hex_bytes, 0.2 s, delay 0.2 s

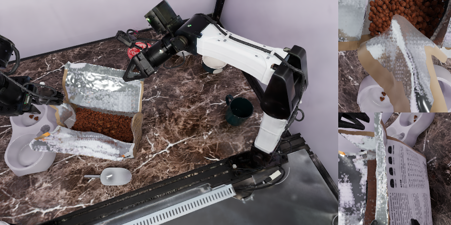R -114 530 376, -80 52 -31, 15 66 74, 31. L -375 556 285, 11 99 10, 0 10 -99, 26. Camera 790, 1 90 44, 100 -1 0

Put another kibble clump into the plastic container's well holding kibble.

800800800800800800AB29587F079686284A87FBA4
